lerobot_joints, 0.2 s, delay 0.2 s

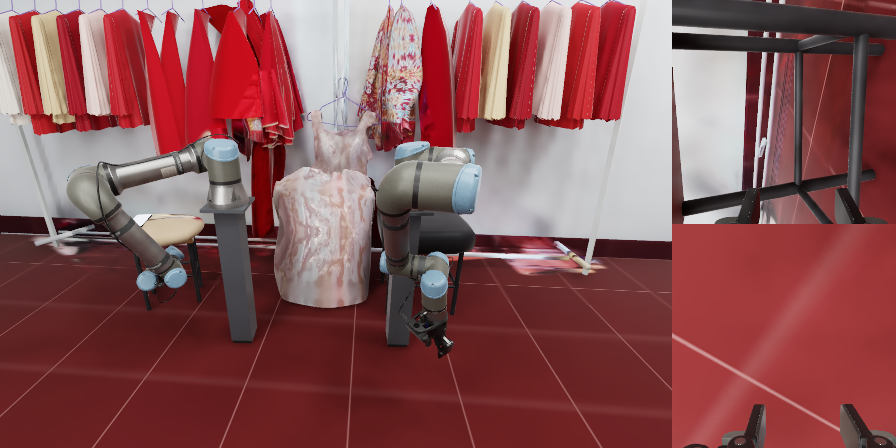R joints -106 -5 126 -200 -84 40, -297 -418 223, 16 -13 -98, 83 55 7, 53. L joints 36 -188 -111 -9 24 221, 163 755 251, 89 31 -34, -32 -11 -94, 53. Camera -1245 -116 1074, 92 3 -38, 4 -100 0
{"right_j1.pos": -106.5, "right_j2.pos": -4.9, "right_j3.pos": 126.5, "right_j4.pos": -199.9, "right_j5.pos": -84.2, "right_j6.pos": 40.1, "right_grip.pos": 60, "left_j1.pos": 35.9, "left_j2.pos": -187.9, "left_j3.pos": -111.0, "left_j4.pos": -8.9, "left_j5.pos": 24.1, "left_j6.pos": 220.6, "left_grip.pos": 60}

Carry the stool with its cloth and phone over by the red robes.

{"right_j1.pos": -106.5, "right_j2.pos": -4.9, "right_j3.pos": 126.5, "right_j4.pos": -199.9, "right_j5.pos": -84.2, "right_j6.pos": 40.1, "right_grip.pos": 61, "left_j1.pos": 46.4, "left_j2.pos": -184.1, "left_j3.pos": -112.3, "left_j4.pos": -28.1, "left_j5.pos": 30.7, "left_j6.pos": 238.8, "left_grip.pos": 60}
